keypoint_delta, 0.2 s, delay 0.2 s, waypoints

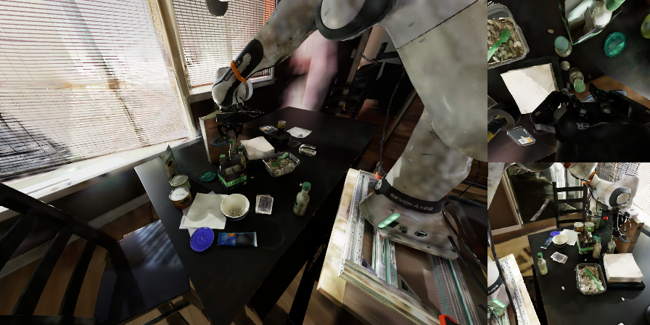R -84 379 730, 1 100 0, -99 1 -12, 50. Camera 541, -2 59 80, 100 4 0

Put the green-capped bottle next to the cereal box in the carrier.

R501509500493500499502499500
